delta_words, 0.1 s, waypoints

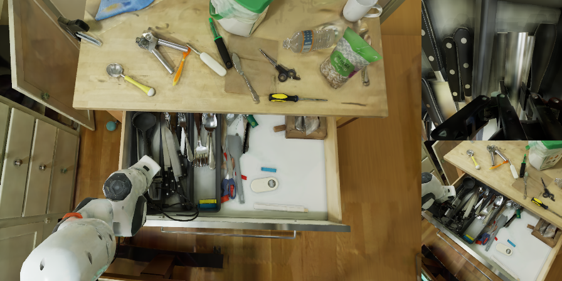R -232 1051 62, 1 99 12, -100 1 -6, 21. Camera 1127, 0 98 19, 100 0 0

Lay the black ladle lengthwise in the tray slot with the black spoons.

R left 4 up 1 near 10 tipleft 1 close 21
